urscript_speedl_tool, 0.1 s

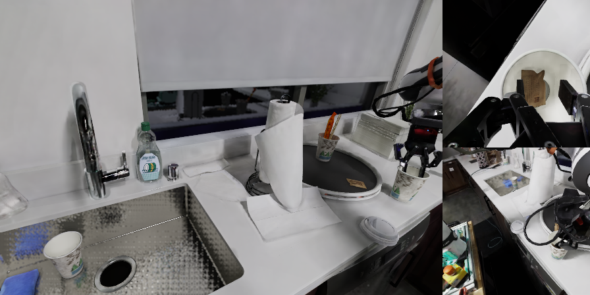R 683 360 637, -21 88 -42, -88 1 47, 44. Camera 468, 2 42 91, 100 -5 0

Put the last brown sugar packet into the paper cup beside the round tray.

speedl(in_tool([0.032, 0.001, -0.063, 0.00, 0.02, 0.00]), a=5)
rq_move(129)
